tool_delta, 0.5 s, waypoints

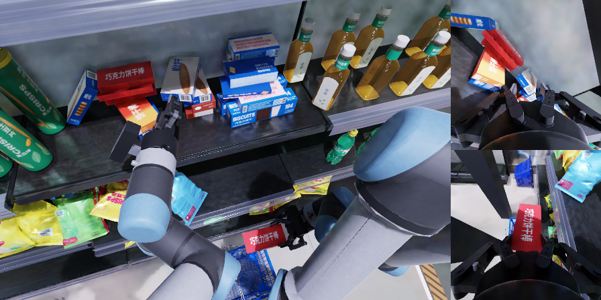R 193 909 212, -57 80 -17, -31 -2 95, 64. L -136 437 388, -3 18 98, 57 -81 16, 56. Camera 1631, 0 85 53, 100 0 0

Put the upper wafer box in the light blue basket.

R334456673508479497490 L500500501500500500500
